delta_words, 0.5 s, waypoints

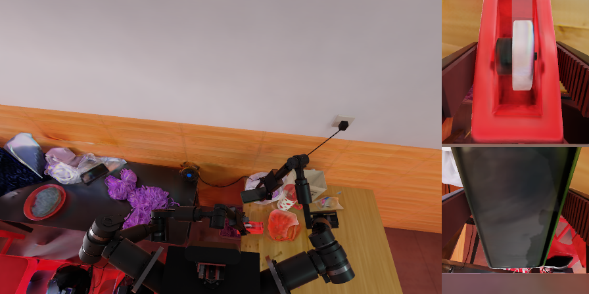R 268 1329 565, -32 94 -7, 21 0 -98, 78. L 192 1382 383, 47 88 0, 1 -1 -100, 61. Camera 1464, 2 82 57, 100 -3 0

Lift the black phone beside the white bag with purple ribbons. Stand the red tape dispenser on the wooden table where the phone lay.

R right 0 tipaway 0 close 14 L right 20 down 58 tipaway 0 close 16
